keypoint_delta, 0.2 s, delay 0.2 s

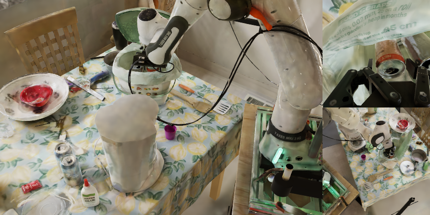R -37 888 1268, 4 94 34, -99 0 12, 68. Camera 1058, 0 66 75, 100 0 0

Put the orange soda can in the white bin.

R501497498497500501506500500
